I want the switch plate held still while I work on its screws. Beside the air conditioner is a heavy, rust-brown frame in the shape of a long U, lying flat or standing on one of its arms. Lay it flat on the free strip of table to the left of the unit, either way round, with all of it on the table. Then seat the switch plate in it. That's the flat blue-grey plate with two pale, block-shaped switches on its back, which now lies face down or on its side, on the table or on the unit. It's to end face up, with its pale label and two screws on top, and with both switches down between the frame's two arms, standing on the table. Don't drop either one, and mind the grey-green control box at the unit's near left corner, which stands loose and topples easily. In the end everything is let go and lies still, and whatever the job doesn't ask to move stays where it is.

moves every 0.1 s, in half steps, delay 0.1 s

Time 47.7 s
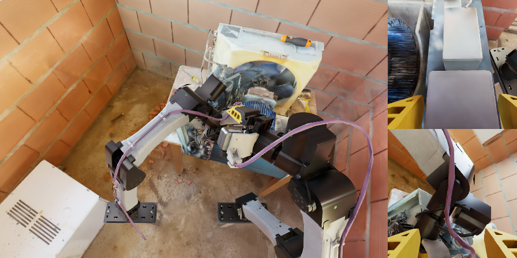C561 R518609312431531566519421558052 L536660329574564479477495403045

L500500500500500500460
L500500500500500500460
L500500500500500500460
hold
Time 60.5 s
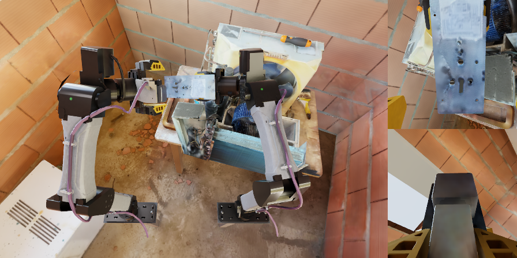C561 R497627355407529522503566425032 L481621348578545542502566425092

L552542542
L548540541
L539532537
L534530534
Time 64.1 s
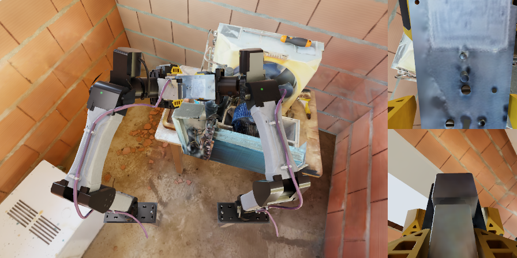C561 R497627355407529522503566425032 L491629355578546541502565424070

L500500500500500500460
L500500500500500500460
L500500500500500500460
hold
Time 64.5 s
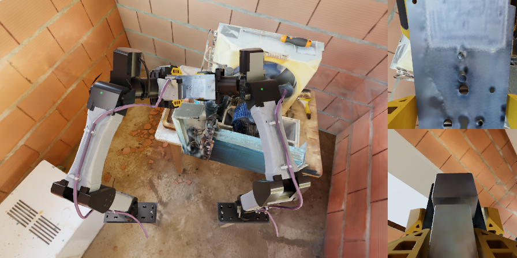C561 R497627355407529522503566425032 L491629355578546541502565424070

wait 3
R500502500500500500534
R500502500500500500534
R500500500500500500530
L501492504
L503490505505500497490
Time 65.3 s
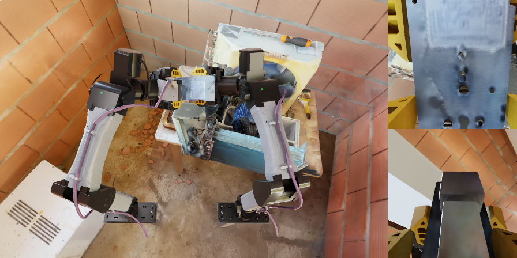C561 R497627355407529522503567425065 L491630354578548540501563422070

L503490505505500497490
L503490505505500497490
R529494494 L503490505505500497490
R557486488 L501490506505500497490
R574482482 L464504514495490497490
R575492478494498499500 L427518520485480495490
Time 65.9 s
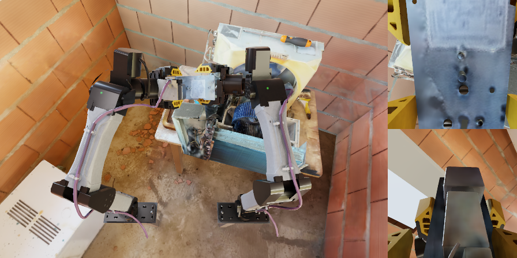C561 R504622354407527526501571429065 L491629355578547541502564423070

R544512478488494501500 L398544551464458496490
R518522480484492501500 L389566571447442493490
R501524484484494501500 L415592590433434494490
R497516488486496501500 L432610609428424497490
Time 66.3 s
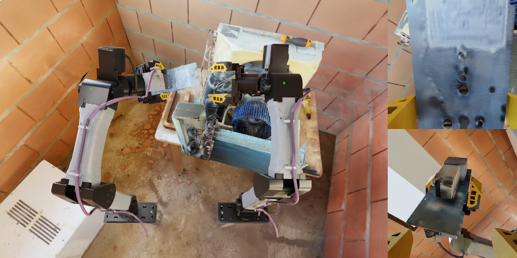C561 R511621353408528526502571429065 L477633365569550551520555419070

R498514492488496501500 L446624608428420499490
R499512494488496501500 L450632599430416499490
R499510496490498502500 L458638581433418500490
R500508498492500502500 L465642573434418500490
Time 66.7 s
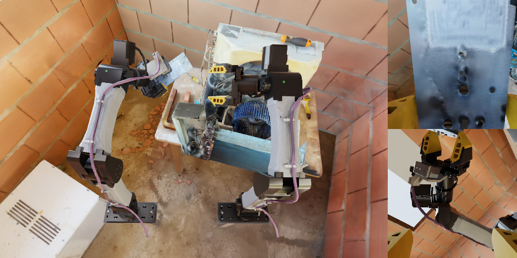C561 R510623352407529523503568427065 L469656386548570553555523420070

R500504498 L482650559435418502490
R500506498 L492654547433418504490
R500504498 L509658521435414510490
L520658498436412514490
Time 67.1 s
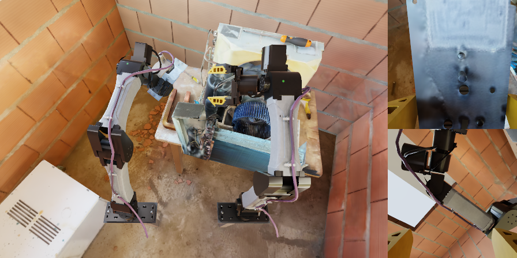C561 R510624352407529522503567426065 L469680398529585543582501442070

L527644465445422518490
L530630448453432520490
L507604449467450519490
R502496498 L487594458475464518490
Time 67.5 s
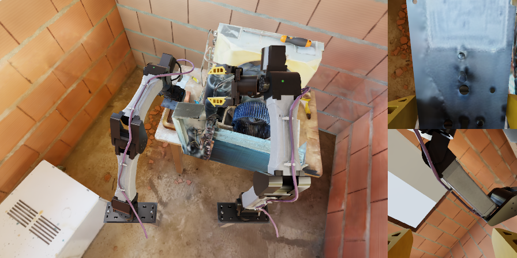C561 R510624352407529522502566425065 L479700395515594530595495469070

R502496498 L472572473483476516490
R500496498 L470544486491484514490
R500496498 L474524491495490513490
R500496498 L473520489492494512490
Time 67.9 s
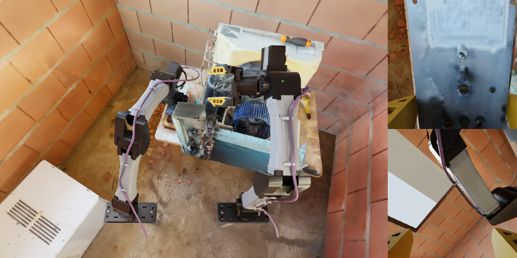C561 R510624352407529522502566424065 L479706393511595528597495477070

L472520484490496512490
L473522481488496513490
L475522481488496513490
L480518482490498510490
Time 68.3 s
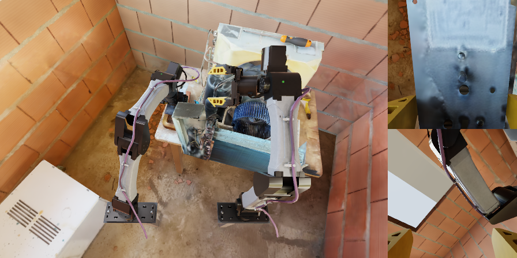C561 R510623352407529523502566425065 L478706394509595529597498478070

L484516481489498506490
L489514486491498504490
L494508491494500501490
L495502497
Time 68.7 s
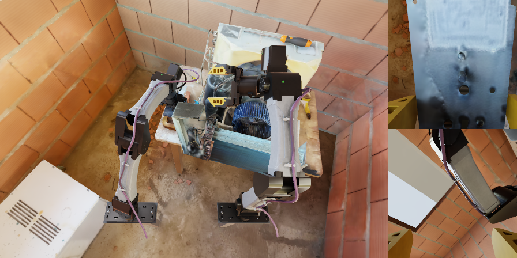C561 R510623352407529523502566425065 L477709391506597524598500478070

hold
L498496502
L500496502
L502496502
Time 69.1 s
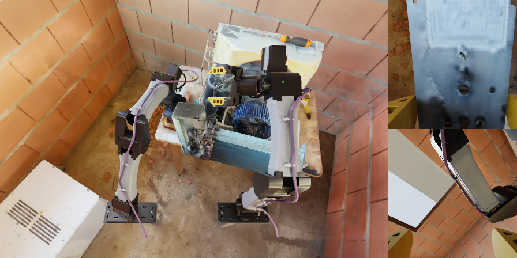C561 R510623352407529523502566425065 L476709391505597524598500479070

L504496501
L504496501
L504496501
L502496502
L502496502
L504496501
L504496501
L502496502
L502496502
L503502503
L503508505
L503510505504500499490
L504516509
L505520511
L505516513506500499490
L507520515508500498490
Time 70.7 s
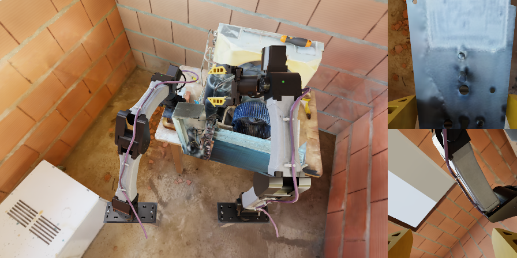C561 R510623352407529523502566425065 L476710391505597524598500479070

L507524513508500498490
L507520513507500496490
L507514515507500496490
L507512515507500496490
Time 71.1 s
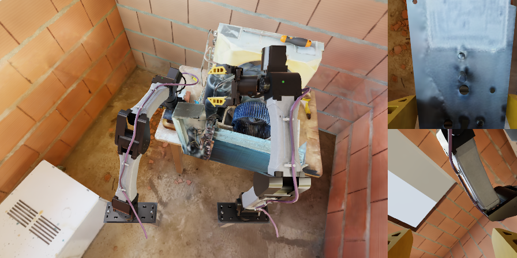C561 R510623352407529523502566425065 L476714392505597524598500479070

L505512513508500498490
L505518511
L504520509
L506516511
